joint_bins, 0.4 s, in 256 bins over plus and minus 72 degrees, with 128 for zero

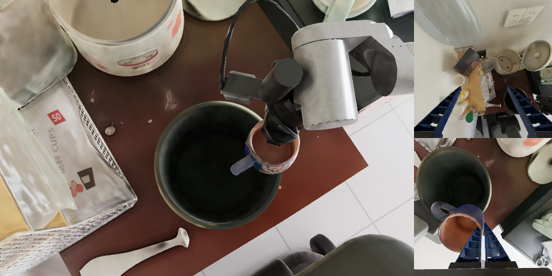R joints -46 -64 41 -125 -68 93 -68, 310 -196 263, 8 6 -100, 68 -73 1, 5. L joints 24 163 39 -55 -30 -72 -94, 530 214 687, 55 -10 -83, -16 -99 1, 101. Camera 208 13 1126, 15 -10 -98, -53 -85 0

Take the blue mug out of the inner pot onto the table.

142 106 122 119 125 116 150 0 128 128 128 128 128 128 128 255
